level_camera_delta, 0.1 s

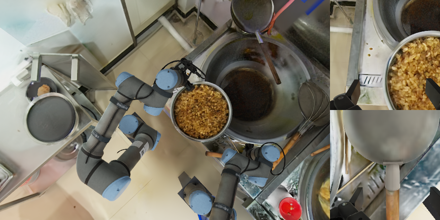R 481 1239 -53, -3 99 -11, -15 -11 -98, 88. L 102 966 350, 33 89 33, 70 0 -71, 87. Camera 1380, 0 98 19, 100 0 0

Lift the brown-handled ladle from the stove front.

R501549497507500499500
